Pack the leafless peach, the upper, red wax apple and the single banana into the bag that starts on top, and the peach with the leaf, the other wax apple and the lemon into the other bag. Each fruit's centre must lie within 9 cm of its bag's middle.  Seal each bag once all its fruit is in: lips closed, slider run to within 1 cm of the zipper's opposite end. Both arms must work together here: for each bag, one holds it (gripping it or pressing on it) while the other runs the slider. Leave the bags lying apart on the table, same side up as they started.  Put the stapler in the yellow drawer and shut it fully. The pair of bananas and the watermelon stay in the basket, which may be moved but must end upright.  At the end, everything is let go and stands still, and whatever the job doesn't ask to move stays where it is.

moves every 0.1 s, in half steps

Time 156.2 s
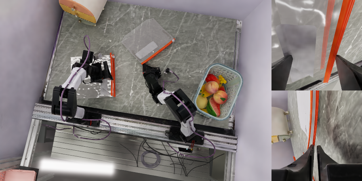C579 R516837356494538592527590465019 L459837332550586512585449509078

R510528497493498495525 L507516484500514490500
R507512499 L509518485501512494500
R506506501 L509518485501512494500
R504506499 L507518486501510494500
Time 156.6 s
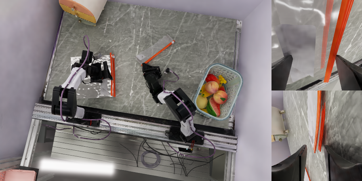C579 R516839356494539592528589464032 L459837332551585512585448508078

R504506499 L507518486501510494500
R503506497 L507518486501510494514
R505506496 L507518486499510496514
R505506496 L506520485499510496511
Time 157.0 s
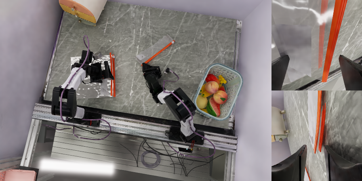C579 R516839356494539592528589464032 L460836332554583512583445507089

R505506496 L500526484498508501500
R505506496 L499526486498508501500
R505506496 L499526486498508501500
R505506496 L489506483498508501500
R505506496 L480488482498508501500
R506504479 L471468480498508501500
R505502462 L465450479498508501500
